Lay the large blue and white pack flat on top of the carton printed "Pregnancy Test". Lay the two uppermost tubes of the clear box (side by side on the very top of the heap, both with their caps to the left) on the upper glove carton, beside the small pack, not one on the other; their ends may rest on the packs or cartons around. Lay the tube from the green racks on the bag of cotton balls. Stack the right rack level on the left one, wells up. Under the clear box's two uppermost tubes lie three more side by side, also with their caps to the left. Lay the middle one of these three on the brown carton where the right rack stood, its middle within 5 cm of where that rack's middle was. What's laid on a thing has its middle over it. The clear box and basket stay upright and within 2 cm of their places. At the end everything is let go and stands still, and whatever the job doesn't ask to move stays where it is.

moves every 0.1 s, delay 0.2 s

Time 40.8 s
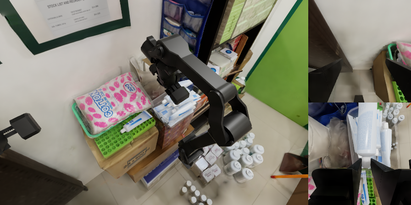C552 R515615355515594529552518417014 L389602298455567560579498562087

R529508507498499502490
R533508507499498503490
R535507506500498503490
R538507504502498502490
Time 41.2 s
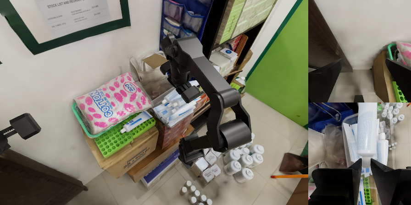C552 R526618358512596527553517417014 L389602298455567560579498562087

R539507501503498501490
R540507498504497500490
R540505497505497499490
R539505494505497498490
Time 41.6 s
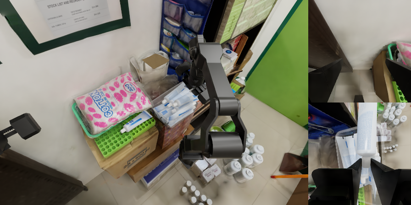C552 R541621359508595529554521418014 L389602298455567560579498562087

R538504492505497497490
R536503490505498496490
R533503489506498496490
R528503488505498495490
